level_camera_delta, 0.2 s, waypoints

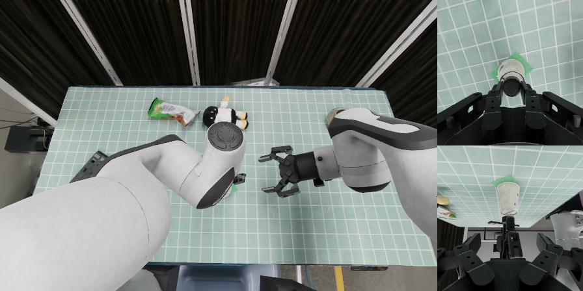R 136 683 197, -87 49 -4, 5 0 -100, 85. L 16 732 193, 0 100 0, 97 0 -23, 28. Camera 852, 0 92 39, 100 0 0

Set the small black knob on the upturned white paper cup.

R500500500500500500501 L500510498500500500490
